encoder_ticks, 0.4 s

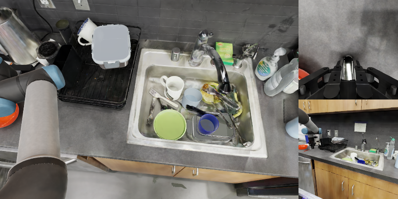R joints -156 -48 69 -113 -91 24, 645 423 20, 5 0 -100, 0 -100 0, 16. Camera 285 -57 753, 45 0 -89, 0 -100 0
268,1496,2833,760,1012,2316,16

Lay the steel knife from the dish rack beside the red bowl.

268,1496,2833,760,1012,2316,30
